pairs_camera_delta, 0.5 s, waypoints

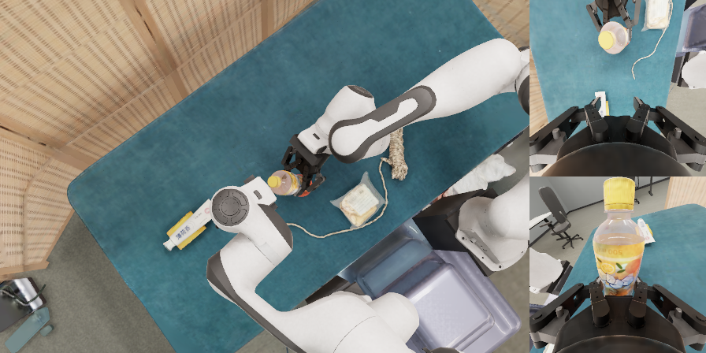R 74 22 1329, -49 70 52, -63 -70 35, 52. L -59 97 1176, 1 13 99, 61 78 -11, 65. Camera 1444, 0 -12 -99

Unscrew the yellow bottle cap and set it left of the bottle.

R: position x=+9 y=+54 z=-3 rotation rx=-5.7 ry=-21.7 rz=-12.1 grip=-40 | L: position x=+93 y=-21 z=-27 rotation rx=+0.3 ry=+0.0 rz=+1.2 grip=-1
